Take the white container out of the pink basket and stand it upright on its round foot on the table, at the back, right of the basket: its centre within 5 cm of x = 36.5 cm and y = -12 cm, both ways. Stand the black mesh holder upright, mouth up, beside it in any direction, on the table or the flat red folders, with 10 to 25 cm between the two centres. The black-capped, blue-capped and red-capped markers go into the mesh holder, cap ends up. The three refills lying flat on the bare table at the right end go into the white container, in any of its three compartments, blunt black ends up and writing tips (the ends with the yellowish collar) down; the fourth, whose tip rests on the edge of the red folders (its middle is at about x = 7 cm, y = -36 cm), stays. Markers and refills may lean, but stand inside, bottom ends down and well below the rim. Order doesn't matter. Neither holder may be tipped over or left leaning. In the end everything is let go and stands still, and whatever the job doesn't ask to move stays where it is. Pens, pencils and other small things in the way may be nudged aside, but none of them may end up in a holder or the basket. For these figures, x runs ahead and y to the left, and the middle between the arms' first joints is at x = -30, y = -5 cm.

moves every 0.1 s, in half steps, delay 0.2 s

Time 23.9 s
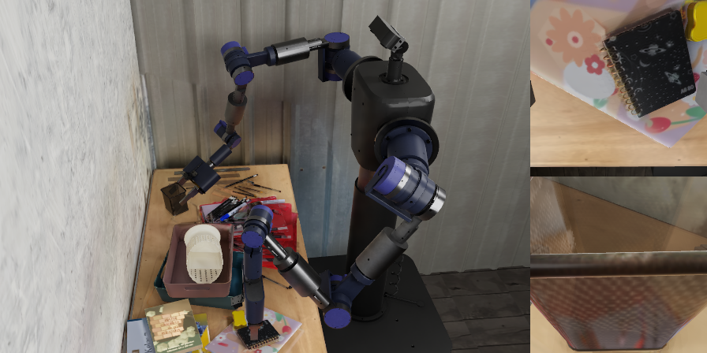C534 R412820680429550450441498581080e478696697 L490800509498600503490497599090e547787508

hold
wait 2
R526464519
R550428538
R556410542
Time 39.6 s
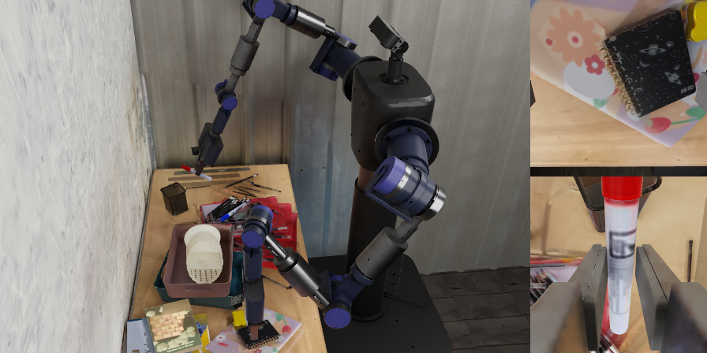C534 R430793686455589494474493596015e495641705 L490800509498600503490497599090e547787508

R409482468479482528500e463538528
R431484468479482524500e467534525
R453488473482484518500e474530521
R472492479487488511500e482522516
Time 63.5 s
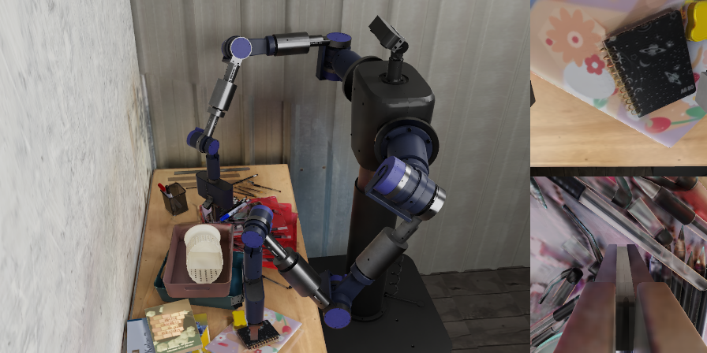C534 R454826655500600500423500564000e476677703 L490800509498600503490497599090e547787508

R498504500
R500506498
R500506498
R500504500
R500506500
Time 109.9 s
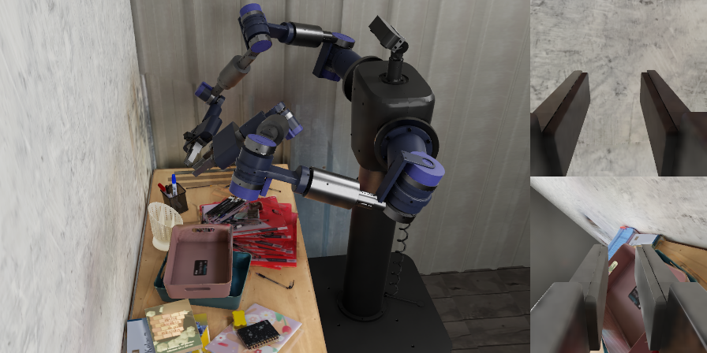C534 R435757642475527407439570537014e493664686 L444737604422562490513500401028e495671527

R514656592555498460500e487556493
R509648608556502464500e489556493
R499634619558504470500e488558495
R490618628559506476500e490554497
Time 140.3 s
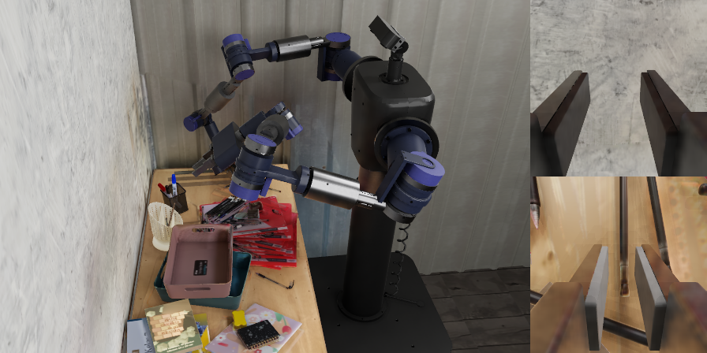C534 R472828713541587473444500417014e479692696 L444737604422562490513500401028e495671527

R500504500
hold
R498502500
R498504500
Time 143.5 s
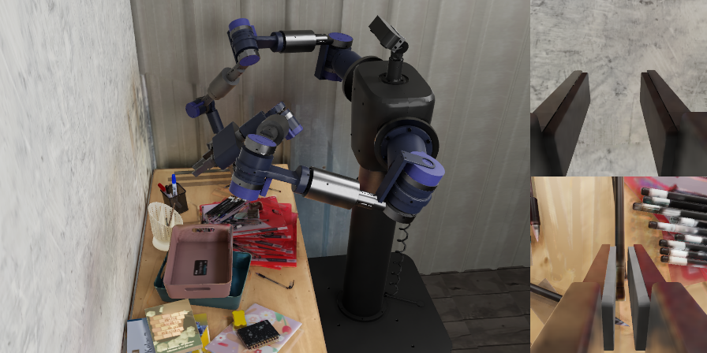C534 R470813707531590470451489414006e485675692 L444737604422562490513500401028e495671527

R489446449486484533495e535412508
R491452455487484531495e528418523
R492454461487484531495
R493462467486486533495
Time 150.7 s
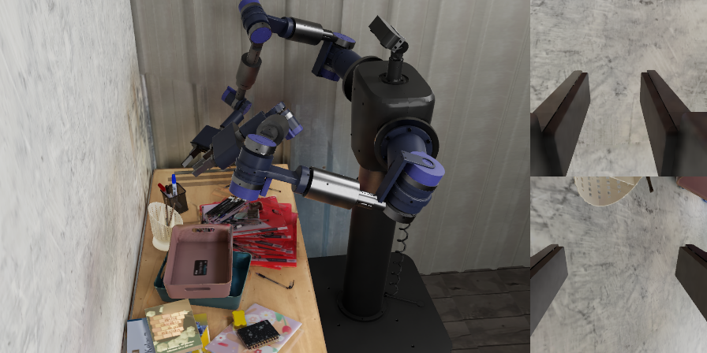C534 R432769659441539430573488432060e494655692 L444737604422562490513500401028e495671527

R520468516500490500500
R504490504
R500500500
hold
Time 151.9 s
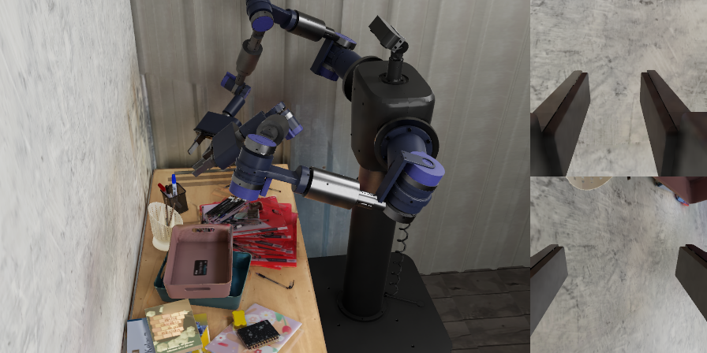C534 R438760663448539424579489440060e495648696 L444737604422562490513500401028e495671527

hold
hold
hold
hold
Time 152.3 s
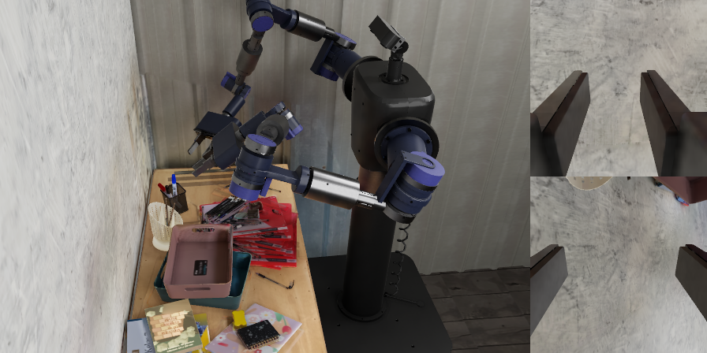C534 R438760663448539424579489440060e495648696 L444737604422562490513500401028e495671527

done
